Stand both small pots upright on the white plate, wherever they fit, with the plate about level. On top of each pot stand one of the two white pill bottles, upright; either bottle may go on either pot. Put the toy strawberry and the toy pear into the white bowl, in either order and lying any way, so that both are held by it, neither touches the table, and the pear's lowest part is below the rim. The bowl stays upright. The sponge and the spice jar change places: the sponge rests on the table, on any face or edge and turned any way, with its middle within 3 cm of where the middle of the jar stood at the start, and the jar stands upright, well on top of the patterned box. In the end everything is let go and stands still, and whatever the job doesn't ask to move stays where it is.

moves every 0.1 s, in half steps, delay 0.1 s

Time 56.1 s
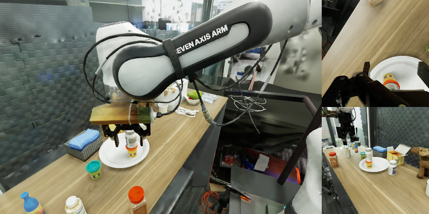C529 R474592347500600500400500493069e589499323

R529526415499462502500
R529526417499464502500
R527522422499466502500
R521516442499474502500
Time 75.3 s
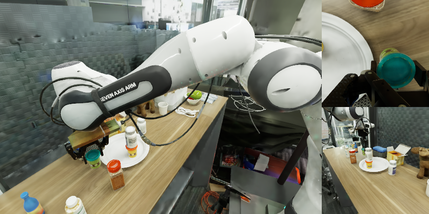C529 R437613358499600502424500436051e554523333

R513486590495494496490
R518496588495494496490
R522498583493494496490
R529502579492494498490
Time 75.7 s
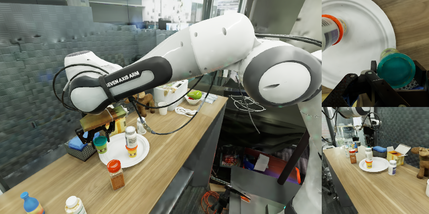C529 R441610372499600503423501436051e555523337

R535504574492494498490
R539518567492494498490
R541528555494494498490
R535528536494494498490
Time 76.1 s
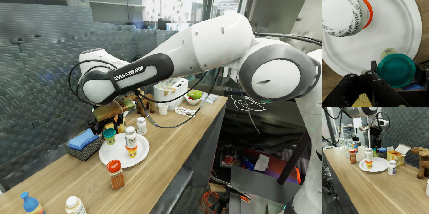C529 R446611385500600502423502436051e556523340

R523532520496494501490
R514532509495494503490
R510532503495494503490
R510528503495496503490
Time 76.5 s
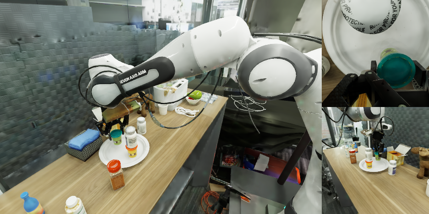C529 R450616389502600502424503435051e557523342

R505520504495496503490
R501516503495496503490
R497514501494494505490
R496516501494494505490
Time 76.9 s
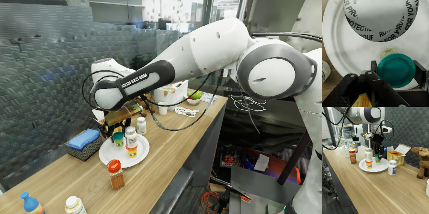C529 R452620390502600502423503436051e557523343

R496520501497494503490
R496522501497496503490
R494516500497496503490
R494512500497496503490
